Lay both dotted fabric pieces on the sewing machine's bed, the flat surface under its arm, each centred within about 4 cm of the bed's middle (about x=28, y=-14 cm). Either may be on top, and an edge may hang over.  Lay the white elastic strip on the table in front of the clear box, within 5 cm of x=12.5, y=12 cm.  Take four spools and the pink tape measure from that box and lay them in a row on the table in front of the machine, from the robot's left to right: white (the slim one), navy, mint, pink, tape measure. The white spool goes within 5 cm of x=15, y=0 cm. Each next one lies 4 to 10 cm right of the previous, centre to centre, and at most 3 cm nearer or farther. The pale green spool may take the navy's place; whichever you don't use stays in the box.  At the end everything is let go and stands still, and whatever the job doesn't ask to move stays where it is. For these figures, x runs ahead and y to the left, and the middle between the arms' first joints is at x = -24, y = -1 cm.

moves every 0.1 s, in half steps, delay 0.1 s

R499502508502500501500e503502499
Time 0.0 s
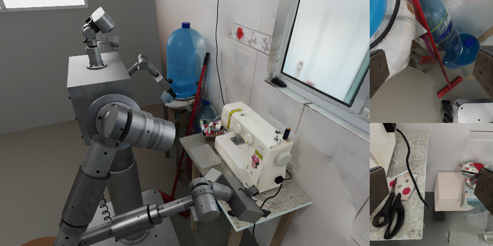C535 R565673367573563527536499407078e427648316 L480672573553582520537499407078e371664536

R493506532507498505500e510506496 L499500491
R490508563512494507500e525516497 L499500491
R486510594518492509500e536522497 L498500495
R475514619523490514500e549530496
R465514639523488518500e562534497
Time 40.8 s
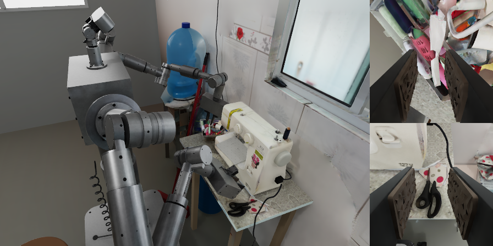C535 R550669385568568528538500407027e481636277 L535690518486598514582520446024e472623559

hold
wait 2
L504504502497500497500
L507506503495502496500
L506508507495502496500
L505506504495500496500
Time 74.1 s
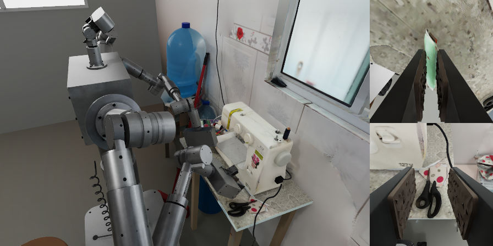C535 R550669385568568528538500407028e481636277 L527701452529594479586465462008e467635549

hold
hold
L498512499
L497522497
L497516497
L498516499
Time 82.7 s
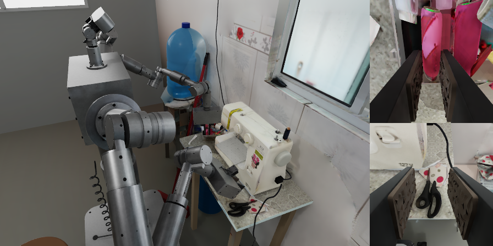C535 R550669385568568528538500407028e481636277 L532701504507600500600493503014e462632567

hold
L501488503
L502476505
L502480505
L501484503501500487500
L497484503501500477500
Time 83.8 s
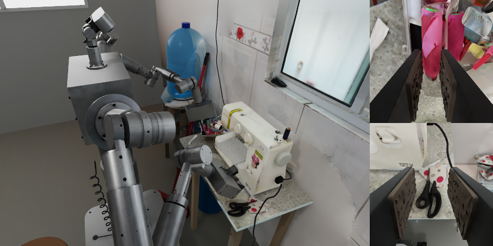C535 R550669385568568528538500407028e481636277 L529694505525597500597475502014e455634575

L489498495
L490496498500500496500
L492496499
L492496499500500496500e480524490
L494496498e478528485
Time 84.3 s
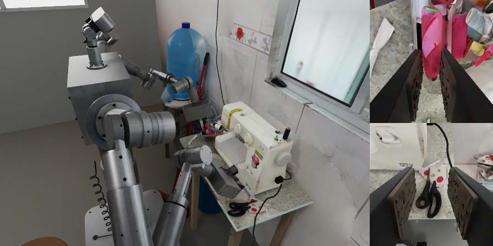C535 R550669385568568528538500407028e481636277 L526693505530595501595470502014e450639574

L493500497
L494498498501500498500
L496498500
L496498500499500497500e481520488
L496498498e478524485
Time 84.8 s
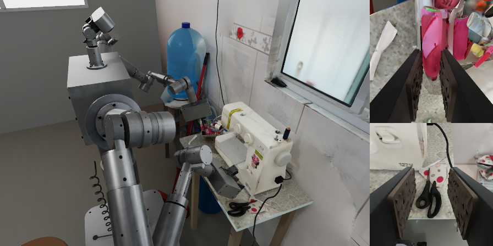C535 R550669385568568528538500407028e481636277 L525692505532595502595468502014e447642573

L494498498499500497500
L496498498
L496498500
L496498500501500498500e487516488
L496498498e484518485
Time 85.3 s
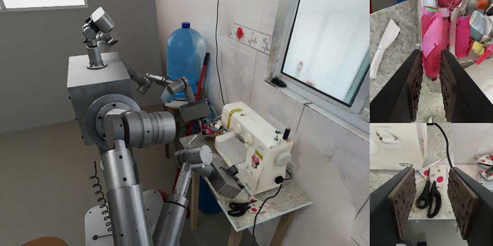C535 R550669385568568528538500407028e481636277 L524692505533594501594467502014e444646571

L495498496499500497500
L496498498
L496498500
hold
Le495508491
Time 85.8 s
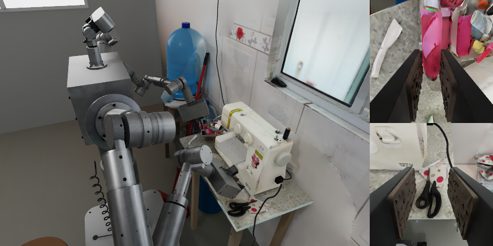C535 R550669385568568528538500407028e481636277 L523691505535594501594465502014e441648570

Le496508490
hold
hold
hold
L507504477500504500500e512500487
L522516418497516501500e544492462
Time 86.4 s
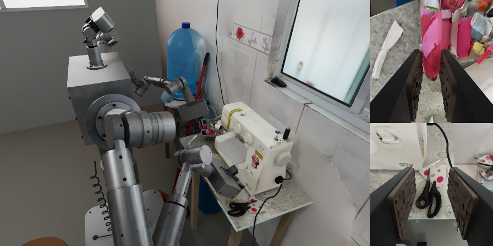C535 R550669385568568528538500407028e481636277 L523692505535594501594465502014e442648568

L534524348495530502500e578480430
L538526295495538502500e601466401
L531526275498542499500e607452380
L523522285501542498500e597440373
L515516316504536495500e577438380
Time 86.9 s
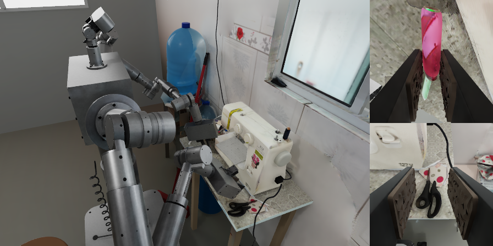C535 R550669385568568528538500407028e481636277 L530699465532594490592467479014e460642550

L509510361505528493500e552448400
L505504418502518494500e527466438
L503500467501506498500e511486474
L500498494
hold
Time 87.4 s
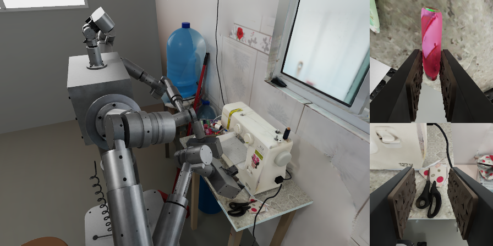C535 R550669385568568528538500407028e481636277 L532702435532594485585465460014e472632529

hold
hold
L499512497
L497524497
L497518497
L498516499
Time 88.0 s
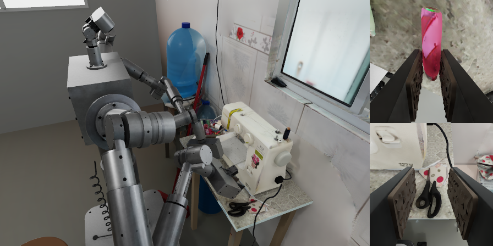C535 R550669385568568528538500407028e481636277 L533704435532594485585465460014e472632529

L500518500
L500514500
L498510499
L498508499
L500504500500500500514
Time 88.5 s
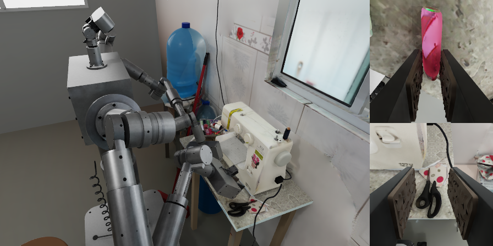C535 R550669385568568528538500407028e481636277 L532707435532594485585465460014e471633529

L500500500500500500508
hold
hold
hold
hold
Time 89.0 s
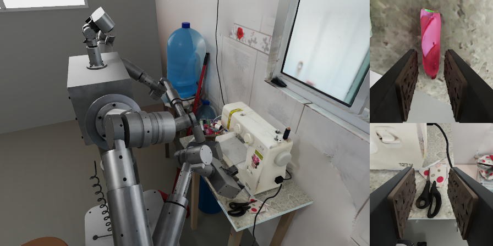C535 R550669385568568528538500407028e481636277 L533707435532594485585465460023e471633529

hold
L498492506
L497484512
L497476507
L498472504
L499482502
L497482503
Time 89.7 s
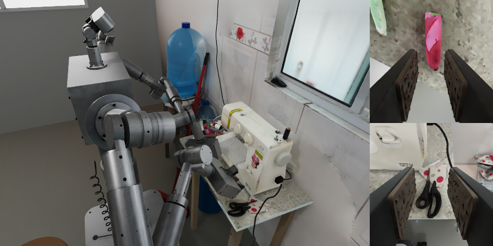C535 R550669385568568528538500407028e481636277 L531703436531594485584465459023e471633530

L492476503
L495484502
L499496502
hold
hold
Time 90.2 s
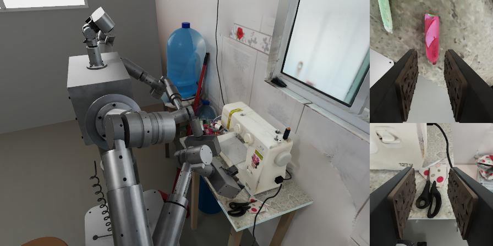C535 R550669385568568528538500407028e481636277 L530700436532594485584465459023e471632534

hold
L501496535502496505500e501500520
L496484621506484517500e497500572
L483464711509472530500e485498628
L466448754514470536500e470492652
L453442731511476532500e462488640
L461456655507486520500e468490595
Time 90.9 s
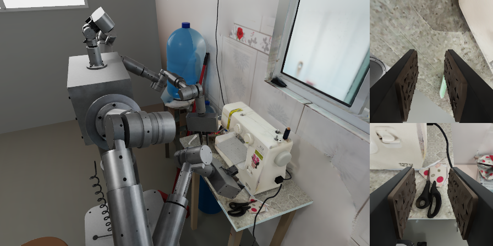C535 R550669385568568528538500407028e481636277 L525691479512599497596488474023e469631555

L483482564503494508500e486494540
L495498511
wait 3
L502502505e503498499
L509508515504496506500e507496494
L519514527507492514500e515490484
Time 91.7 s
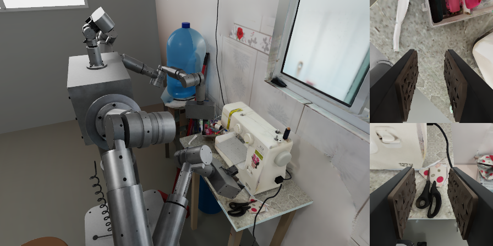C535 R550669385568568528538500407028e481636277 L521687493506600499598494479023e465629566

L524514538507490520500e522486479
L524514542507488525500e525482476
L522512546507486526500e529478471
L518508542506484528500e528476468
L512502539502484531500e529476466
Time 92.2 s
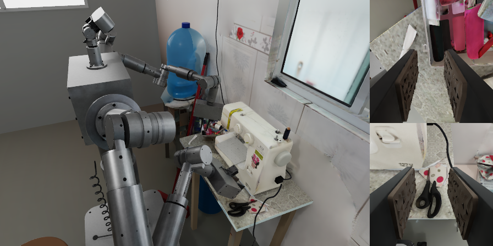C535 R550669385568568528538500407028e481636277 L526692506483598506598517491023e471625560

L506496533499486530500e526476467
L501494524498486525500e522478472
L498492516495488522500e519482475
L498492510495492517500e514486482
L498494506498494510500e509490489
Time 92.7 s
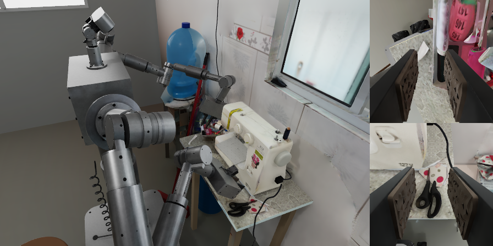C535 R550669385568568528538500407028e481636277 L527691513459591500591541502023e477620553

Le503496497
hold
hold
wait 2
L501506498500500500495
L501510498500500500495
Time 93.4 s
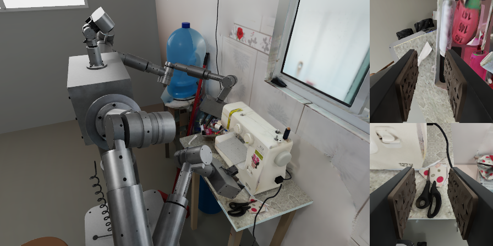C535 R550669385568568528538500407028e481636277 L527691514457590499590543503021e478619552

L498512499
L498510499
L498510499
L500508500
L500508500
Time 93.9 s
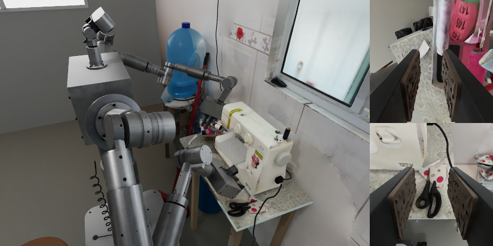C535 R550669385568568528538500407028e481636277 L527693513457590499590543503019e478619551

L500506500
L498506499
L498506499
L500506500
L500504500
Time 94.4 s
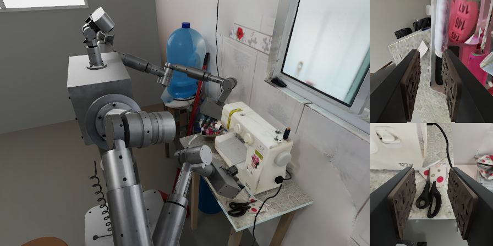C535 R550669385568568528538500407028e481636277 L527694513457590499590543503019e477620550

L500504500
L500506500
L499506502
L500504500
L500504500
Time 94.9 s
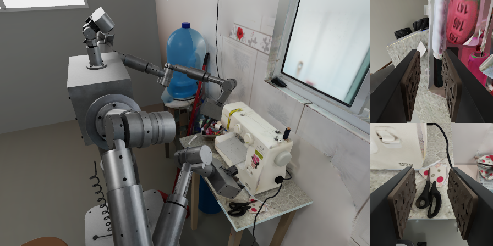C535 R550669385568568528538500407028e481636277 L527695513457590499590543503019e477620550

L500506500
L498506499
L498504499
hold
hold
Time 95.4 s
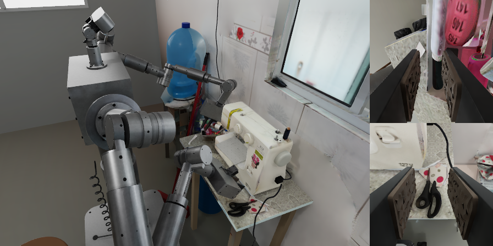C535 R550669385568568528538500407028e481636277 L527696513457590499590543503019e477621550

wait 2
L500504500498502499500
L503506499496504500500
L502508501496502500500
L500506500496502500500
hold
L500502500
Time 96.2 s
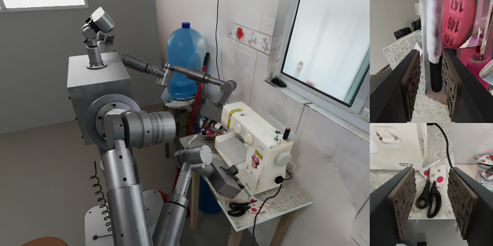C535 R550669385568568528538500407028e481636277 L527698513457590497590543500019e477621550

L500504500
L500506500
L500506500
L500504500
L500504500
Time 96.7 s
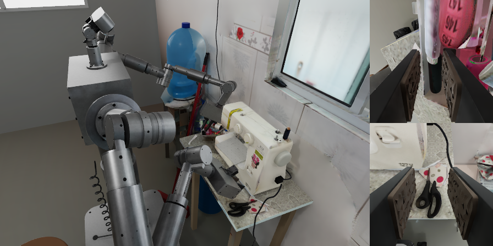C535 R550669385568568528538500407028e481636277 L527699513457590497590543500019e477621549

L500506500
L500506500
L500504500
L498504499
L498504499
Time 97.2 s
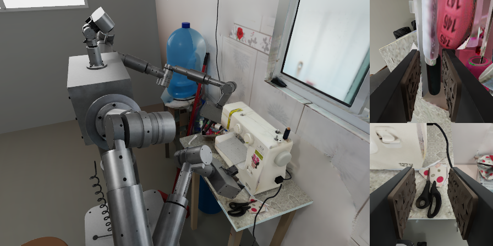C535 R550669385568568528538500407028e481636277 L527700513457590497590543500018e477621549

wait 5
L498502499
hold
hold
hold
hold
L500500500500500500495
L500500500500500500495
L500500500500500500494
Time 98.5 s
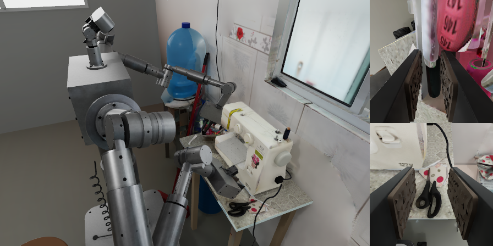C535 R550669385568568528538500407028e481636277 L527700513457590497590543500015e477622549

L500500500500500500495
L500500500500500500495
L500500500500500500495
L500500500500500500495
L500500500500500500507
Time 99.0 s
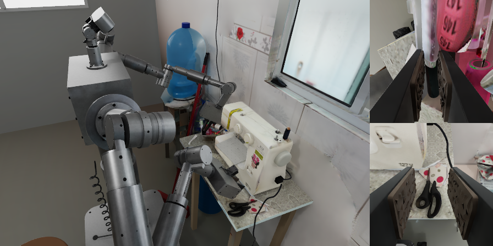C535 R550669385568568528538500407028e481636277 L527701513457590497590543500011e477622549

hold
hold
hold
L503488503
L505478504
